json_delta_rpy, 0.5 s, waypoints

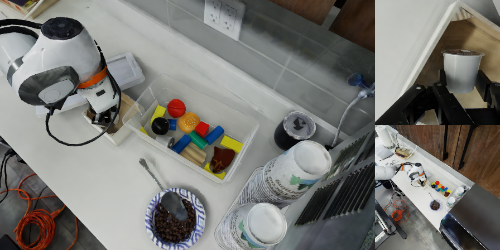R 719 -116 40, 0 1 -100, 87 50 1, 41. Camera 577 -527 707, 35 29 -89, 63 -78 0

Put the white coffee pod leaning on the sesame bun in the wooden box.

{"arm": {"position": {"x": -10.3, "y": 1.5, "z": 2.8}, "rotation": {"roll": -0.5, "pitch": 0.5, "yaw": -0.7}, "grip": 0.02}}
